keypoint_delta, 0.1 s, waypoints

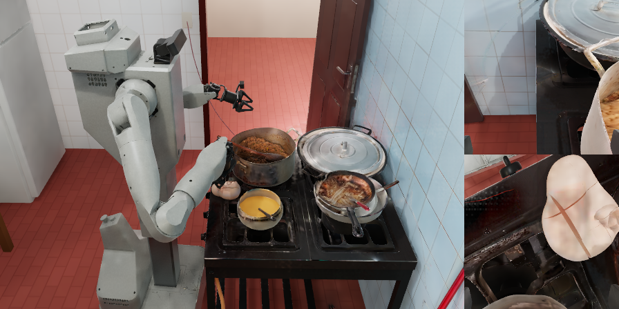R -39 1156 1501, -2 97 26, 44 -22 87, 89. L 98 1059 2007, 93 37 -2, -2 0 -100, 89. Camera 1320, 0 56 83, 100 0 0

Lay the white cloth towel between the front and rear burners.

R452519561498502499463490520 L500501501499497498501498498
